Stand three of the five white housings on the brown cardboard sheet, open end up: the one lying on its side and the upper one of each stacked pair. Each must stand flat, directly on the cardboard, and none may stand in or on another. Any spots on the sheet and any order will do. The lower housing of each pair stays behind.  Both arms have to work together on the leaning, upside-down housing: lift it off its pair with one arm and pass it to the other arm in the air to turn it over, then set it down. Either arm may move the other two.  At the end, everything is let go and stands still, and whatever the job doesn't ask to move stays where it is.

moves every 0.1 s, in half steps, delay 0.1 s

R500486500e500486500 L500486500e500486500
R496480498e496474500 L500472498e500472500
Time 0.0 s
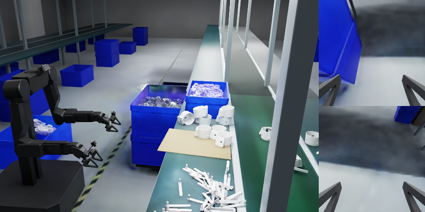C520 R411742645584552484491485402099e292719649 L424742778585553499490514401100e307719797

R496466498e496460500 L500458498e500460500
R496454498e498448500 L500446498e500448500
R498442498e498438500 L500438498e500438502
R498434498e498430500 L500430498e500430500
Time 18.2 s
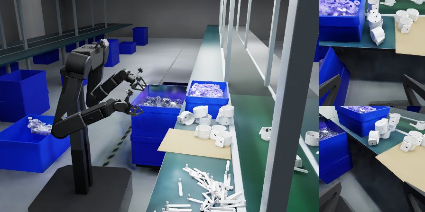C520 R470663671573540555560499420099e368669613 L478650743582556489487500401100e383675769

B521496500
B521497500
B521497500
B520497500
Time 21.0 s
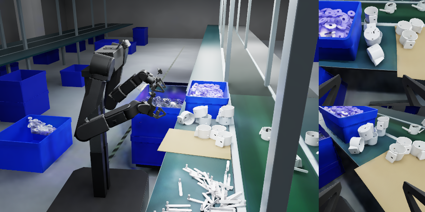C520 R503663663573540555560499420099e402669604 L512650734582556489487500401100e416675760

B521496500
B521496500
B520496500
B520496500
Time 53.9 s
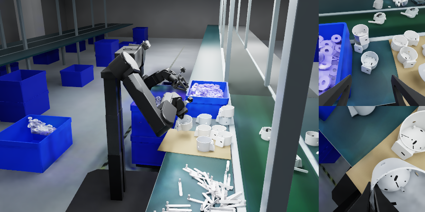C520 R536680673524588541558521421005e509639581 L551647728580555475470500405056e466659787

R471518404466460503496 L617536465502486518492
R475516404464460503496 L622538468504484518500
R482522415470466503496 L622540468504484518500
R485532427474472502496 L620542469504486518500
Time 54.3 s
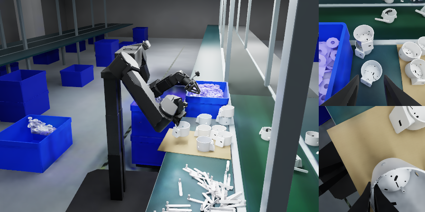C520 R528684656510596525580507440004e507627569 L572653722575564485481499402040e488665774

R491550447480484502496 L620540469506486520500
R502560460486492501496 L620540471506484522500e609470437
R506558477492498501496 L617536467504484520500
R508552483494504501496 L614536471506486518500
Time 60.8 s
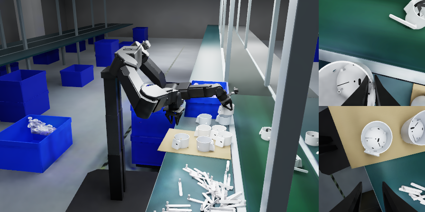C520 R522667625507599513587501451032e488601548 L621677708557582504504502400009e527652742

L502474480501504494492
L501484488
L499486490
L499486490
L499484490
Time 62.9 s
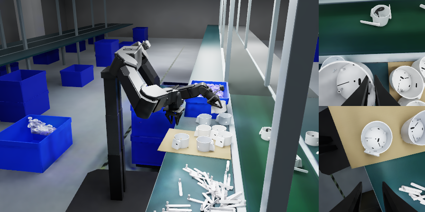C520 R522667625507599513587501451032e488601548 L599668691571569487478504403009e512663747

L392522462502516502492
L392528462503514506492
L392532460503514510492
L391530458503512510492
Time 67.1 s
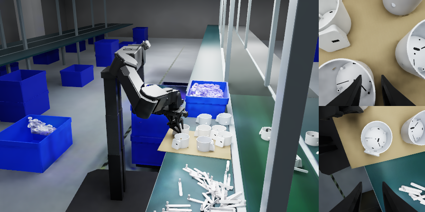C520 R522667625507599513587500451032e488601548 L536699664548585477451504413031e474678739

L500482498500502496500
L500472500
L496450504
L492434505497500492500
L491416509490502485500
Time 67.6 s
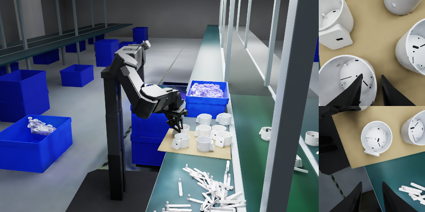C520 R522667625507599513587500451032e488601548 L535695665548585479452505413031e474678739

L490410517488502479500
L489412531487500471500
L487418533485502469500
L489432531485502471500e460496540
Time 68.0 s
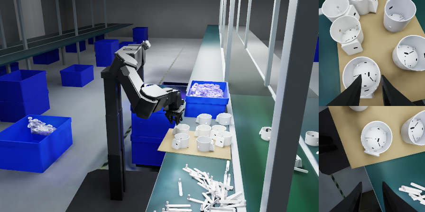C520 R522667625507599513587500451032e488601548 L534680668560575472452506412031e472678743

L495438531485502471500e462494538
L494466521490498485500
L500484518
L503490506
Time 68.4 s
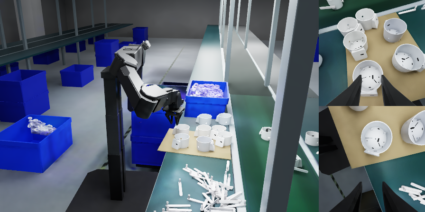C520 R522667625507599513587500451032e488601548 L532672672570563466452507413031e466678748

L500490504
L500490504
L500492504
L500496504
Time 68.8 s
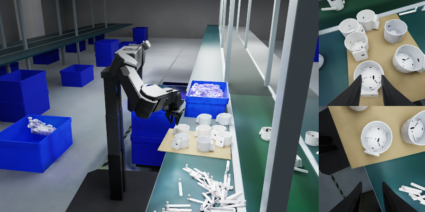C520 R522667625507599513587500451032e488601548 L532671672570563466452507413031e466678749

hold
hold
hold
hold
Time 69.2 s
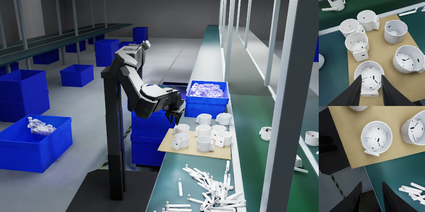C520 R522667625507599513587500451032e488601548 L532671672570563466452507412031e466678749

hold
hold
hold
hold
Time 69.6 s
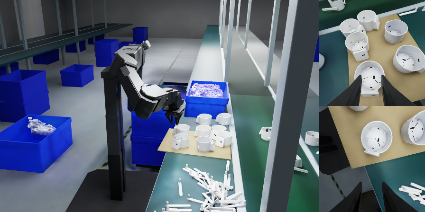C520 R522667625507599513587500451032e488601548 L532671673570563466452507412031e466678749

hold
hold
hold
hold
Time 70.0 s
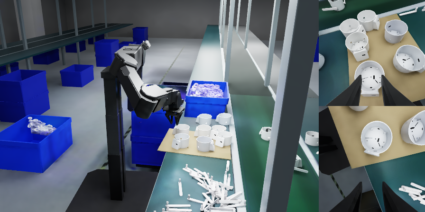C520 R522667625507599513587500451032e488601548 L532671673570563467452507412031e466678749

done
